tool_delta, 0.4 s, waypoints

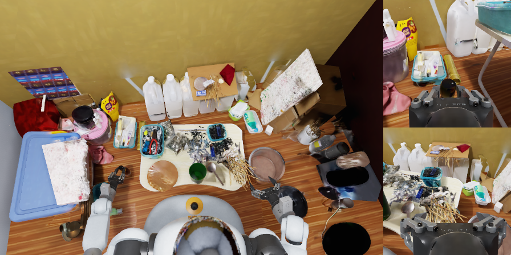R 360 1134 254, -22 59 78, 96 -1 28, 102. L -404 1402 384, 12 50 86, 99 0 -14, 34. Camera 1593, 2 90 43, 100 -2 0

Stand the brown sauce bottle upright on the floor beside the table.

L495501502499500501466
